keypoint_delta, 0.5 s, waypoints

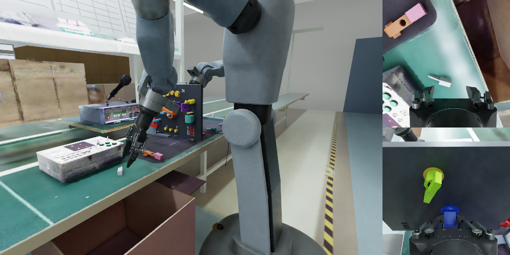R -63 169 976, -45 70 -55, -77 1 64, 24. L -215 263 616, -43 89 -12, 49 12 -87, 66. Camera 309, 0 24 97, 100 0 0

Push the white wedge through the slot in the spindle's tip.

R500500500482500515518500485 L463482469557522555526511502
